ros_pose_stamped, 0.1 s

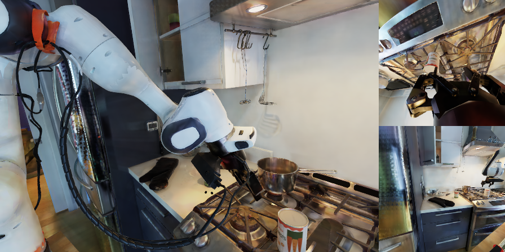R 478 -389 213, 32 -28 -91, 60 80 -3, 84. Camera -8 -572 552, 75 62 -24, 62 -78 -8
pose: {position: {x: 0.4780, y: -0.3886, z: 0.2133}, orientation: {x: 0.305, y: 0.927, z: -0.082, w: 0.202}}
gripper: {position: 0.0844}

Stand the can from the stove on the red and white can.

pose: {position: {x: 0.4735, y: -0.4103, z: 0.2084}, orientation: {x: 0.316, y: 0.925, z: -0.070, w: 0.198}}
gripper: {position: 0.0837}
